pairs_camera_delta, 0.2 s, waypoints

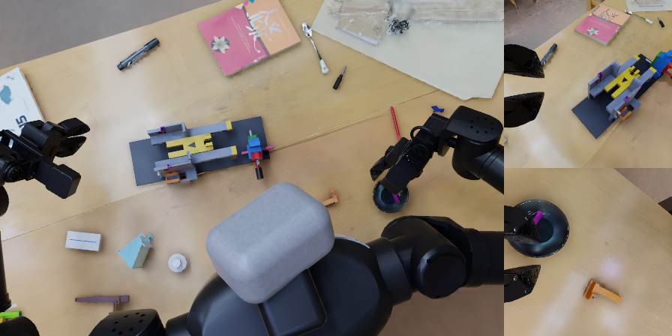R 322 36 1358, -22 41 89, -77 -63 10, 27. L -360 -73 1165, 34 -22 91, -44 82 36, 18. Camera 1403, 0 -16 -99

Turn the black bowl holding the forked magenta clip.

R: position x=-2 y=+2 z=+4 rotation rx=+0.0 ry=+0.0 rz=-0.2 grip=-1 | L: rotation rx=+0.0 ry=+0.0 rz=+0.0 grip=+1
